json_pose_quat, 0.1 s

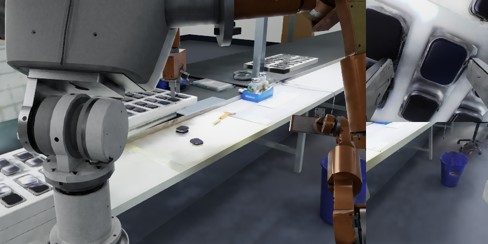R 420 -459 100, 93 -1 -37, -2 -100 -4, 84. L 607 38 130, 1 -2 -100, -100 3 -1, 53. Camera -713 -335 500, 91 24 -34, 25 -97 0
{"right": {"position": [0.420, -0.459, 0.100], "rotation": [0.008, -0.826, 0.019, -0.563], "gripper": 0.084}, "left": {"position": [0.607, 0.038, 0.130], "rotation": [0.005, 0.697, -0.717, 0.012], "gripper": 0.053}}

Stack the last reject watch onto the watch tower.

{"right": {"rotation": [0.009, -0.826, 0.020, -0.563]}, "left": {"position": [0.620, 0.031, 0.132], "rotation": [0.008, 0.818, -0.574, 0.027], "gripper": 0.054}}
